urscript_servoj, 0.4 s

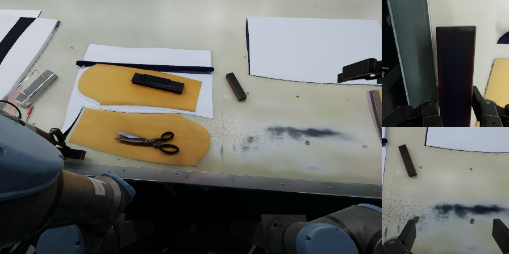R joints -73 -55 -113 -77 82 16, 373 -391 404, 44 -1 -90, -2 -100 0, 87. L joints -34 -84 -140 -51 88 -27, 295 513 45, -1 -10 -100, 99 -12 0, 39. Camera 74 7 759, 43 0 -90, 1 -100 0
servoj([-1.2722, -0.9529, -1.9705, -1.3456, 1.4352, 0.2764]) # right
rq_move(1) # right
servoj([-0.5880, -1.4727, -2.4389, -0.8856, 1.5282, -0.4790]) # left
rq_move(141) # left

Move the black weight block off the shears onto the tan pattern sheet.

servoj([-0.5943, -1.5316, -2.4689, -0.7924, 1.5327, -0.4862]) # left
rq_move(255) # left
